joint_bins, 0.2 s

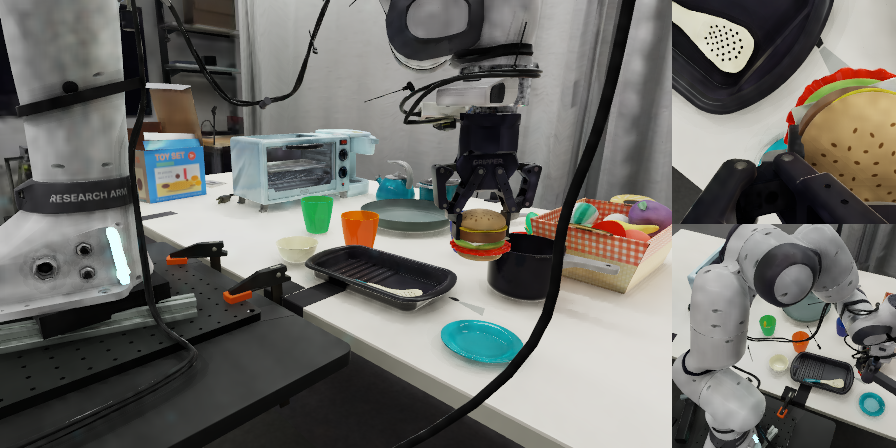R joints -13 17 -27 -133 17 149 79, 393 -346 124, 2 0 -100, 75 -66 1, 63. Camera -133 -615 296, 66 70 -28, 73 -68 0

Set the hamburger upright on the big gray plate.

132 128 134 131 124 126 120 67
